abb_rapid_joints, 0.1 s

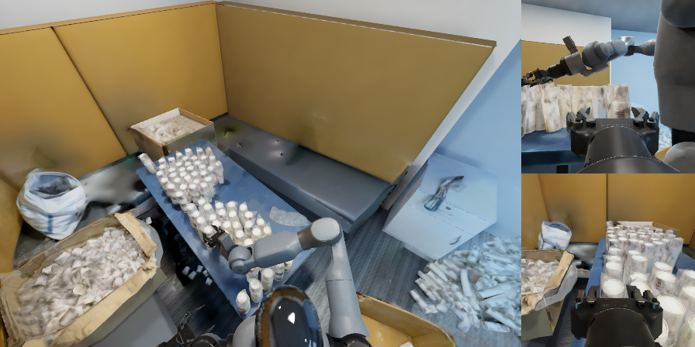R joints -138 -91 101 100 117 5 51, 492 313 168, 67 62 -41, 68 -73 1, 52. L joints 139 -66 -74 -117 -66 -32 82, 138 256 128, 61 -79 10, -79 -61 0, 82. Camera -43 57 1143, 68 -1 -73, 0 -100 0
T_ROB_R: MoveAbsJ [-137.6,-90.9,101.4,100.4,116.8,5.4,51.3], vmax, fine, tool0;
T_ROB_R: g_MoveTo 51.9;
T_ROB_L: MoveAbsJ [139.2,-65.8,-73.7,-116.9,-65.5,-32.3,81.9], vmax, fine, tool0;
T_ROB_L: g_MoveTo 82.3;

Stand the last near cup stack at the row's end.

T_ROB_R: MoveAbsJ [-139.4,-90.9,102.4,99.6,116.7,3.6,51.9], vmax, fine, tool0;
T_ROB_R: g_MoveTo 22.5;
